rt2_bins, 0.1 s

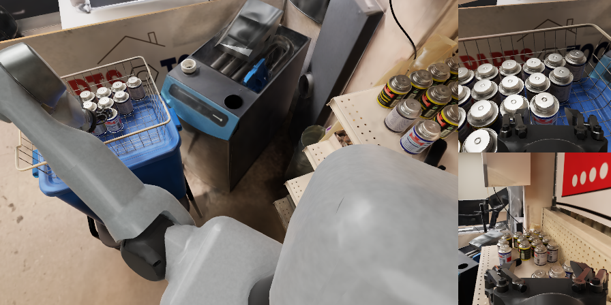R 293 -581 290, 85 45 -27, 48 -88 1, 89. L 307 779 -140, 53 45 -72, 64 -77 -1, 62. Camera -32 55 714, 42 22 -88, 46 -89 0

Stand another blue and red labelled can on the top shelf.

0 128 128 128 128 128 128 0 133 132 121 128 128 128 77
